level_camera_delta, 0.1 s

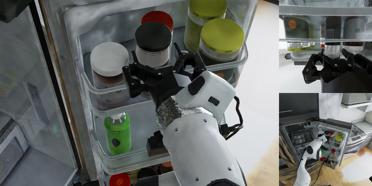R 28 596 502, -22 24 94, -97 1 -23, 78. Camera 1329, 0 83 56, 100 0 0

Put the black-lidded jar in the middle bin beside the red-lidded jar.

R496492515502500501499
